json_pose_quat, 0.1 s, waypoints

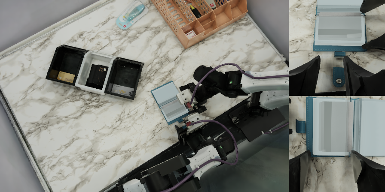R 162 -75 31, 10 73 -67, 100 -7 6, 69. L 100 -12 41, 91 -6 -42, -7 -100 -2, 39. Camera 49 195 1062, 22 -14 -97, -53 -85 0
{"right": {"position": [0.162, -0.075, 0.031], "rotation": [0.252, -0.661, -0.632, -0.315], "gripper": 0.069}, "left": {"position": [0.100, -0.012, 0.041], "rotation": [0.011, 0.842, -0.034, 0.538], "gripper": 0.039}}

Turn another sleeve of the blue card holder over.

{"right": {"position": [0.162, -0.075, 0.027], "rotation": [0.251, -0.663, -0.631, -0.316], "gripper": 0.046}, "left": {"position": [0.100, -0.011, 0.041], "rotation": [0.009, 0.844, -0.037, 0.535], "gripper": 0.038}}
